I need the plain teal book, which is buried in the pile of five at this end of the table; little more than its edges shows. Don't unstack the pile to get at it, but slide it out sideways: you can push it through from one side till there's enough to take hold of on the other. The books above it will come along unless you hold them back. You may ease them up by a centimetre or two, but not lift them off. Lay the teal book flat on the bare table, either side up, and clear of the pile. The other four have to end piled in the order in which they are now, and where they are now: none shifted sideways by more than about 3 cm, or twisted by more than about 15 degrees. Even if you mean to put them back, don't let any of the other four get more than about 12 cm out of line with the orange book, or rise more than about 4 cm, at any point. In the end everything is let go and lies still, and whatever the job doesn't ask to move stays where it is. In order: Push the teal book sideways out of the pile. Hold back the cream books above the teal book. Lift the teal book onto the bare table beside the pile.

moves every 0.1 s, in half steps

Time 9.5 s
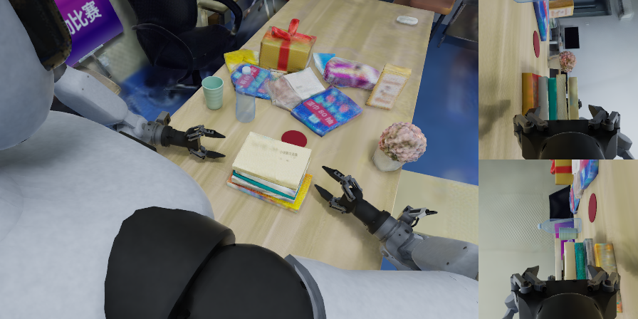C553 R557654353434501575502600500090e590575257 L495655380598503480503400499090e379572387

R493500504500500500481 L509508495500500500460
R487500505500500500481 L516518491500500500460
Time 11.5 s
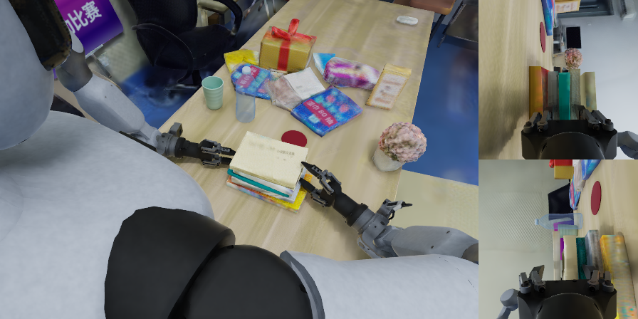C553 R545654358434502575502600500071e589573264 L505663375598503481503400499038e393577390

R479492508
R479492508
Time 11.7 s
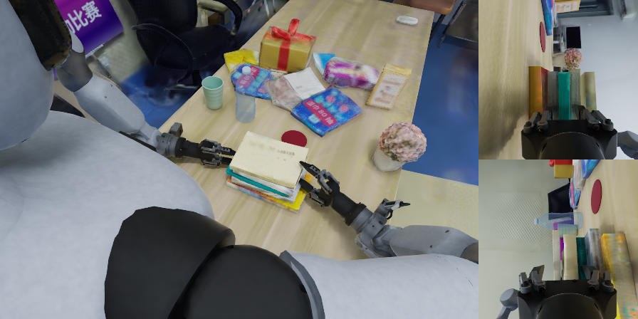C553 R544654358434502575502600500071e589573264 L505663375598503481503400499038e393577390

R479492508
R479492508
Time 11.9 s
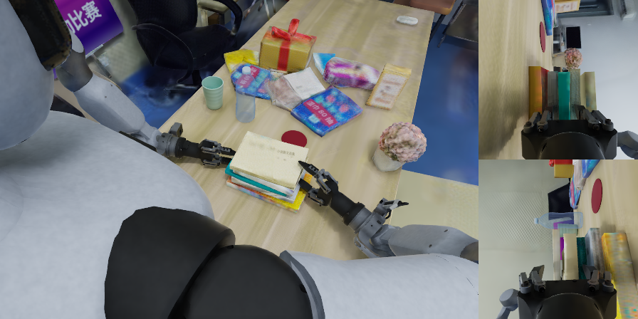C553 R543654359434502575502600500071e589573264 L505663375598503481503400499038e393577390

R479492508e499492514
R479492508e499492514
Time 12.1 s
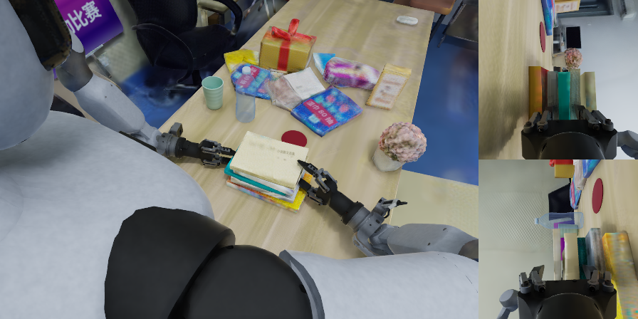C553 R543654359434502575502600500071e589573265 L505663375598503481503400499038e393577390

R485492502500496500460 L500498500500500500462
R492494498501496502460 L500498500500500500462
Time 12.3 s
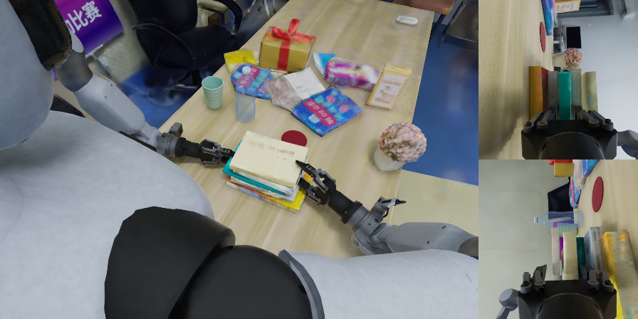C553 R542654359434502575503600500053e589572266 L505663375598503481503400499023e393577390

R497492499501498502468 L500498500499500498473
R498492504501500502486 L498500501500500500483
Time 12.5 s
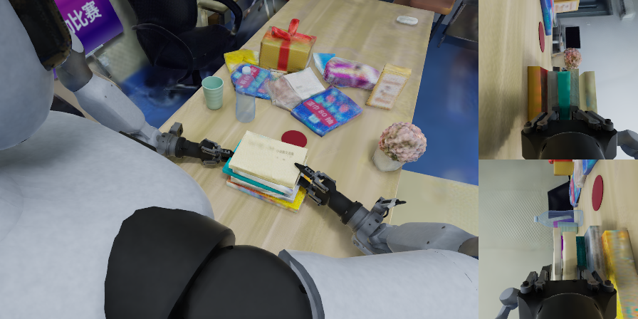C553 R542654359433502574502600499043e589572266 L505662375598503481503400499017e393577390

R498490504501500502487 L498498501500500500483
R498484504502500503487 L497490502500500496483
